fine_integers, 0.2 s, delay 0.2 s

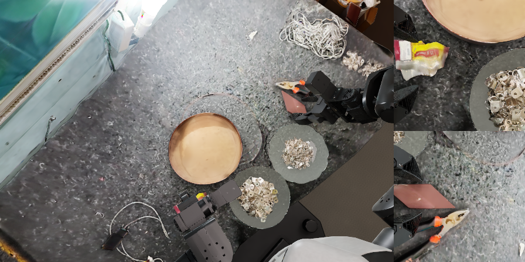R 253 -424 20, 40 7 -91, 17 -99 0, 53. L 272 29 17, -2 0 -100, -96 26 2, 73. Camera 303 -12 1103, 12 -13 -98, -73 -69 0
25350,-42417,2021,-30275,-2571,-6387,5300,27176,2871,1654,18971,-24802,-148,7302

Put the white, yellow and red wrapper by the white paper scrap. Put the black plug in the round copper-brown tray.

25705,-38754,8728,-30316,-3793,-5989,5355,29275,5772,8789,19366,-24731,71,7342
